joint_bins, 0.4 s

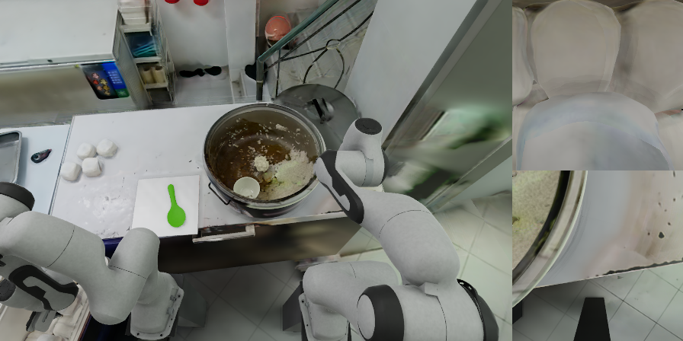R joints 6 -35 -9 -156 -6 121 47, 344 -323 577, -1 0 -100, -1 -100 0, 46. L joints 77 38 8 -144 -52 174 99, -44 675 209, -2 -10 -99, 99 -15 0, 64. Camera -165 -37 1478, 50 0 -86, 4 -100 2

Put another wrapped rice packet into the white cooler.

128 128 128 128 128 128 128 152 128 128 128 128 126 128 129 255
